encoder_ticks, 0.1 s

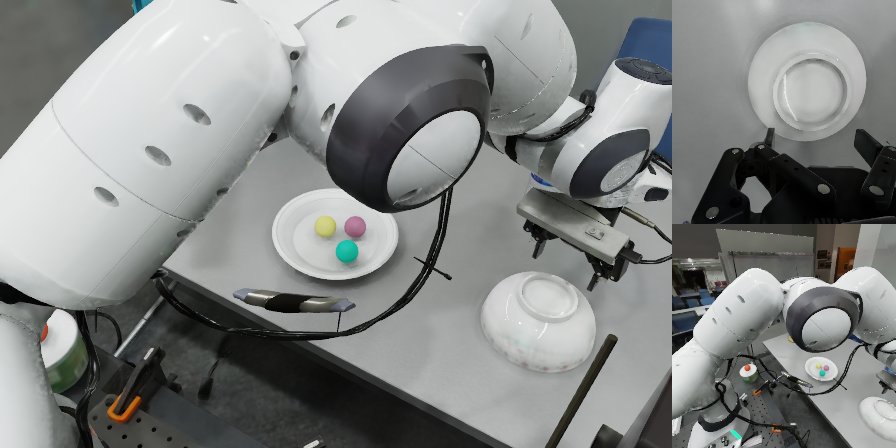R joints -32 52 5 -83 -6 135 -10, 638 -328 40, 0 1 -100, 25 97 1, 89. Camera -59 -326 730, 62 36 -70, 50 -87 0
1688,2636,2108,1104,1982,3579,1936,89

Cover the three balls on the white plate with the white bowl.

1691,2661,2104,1110,1978,3600,1938,89
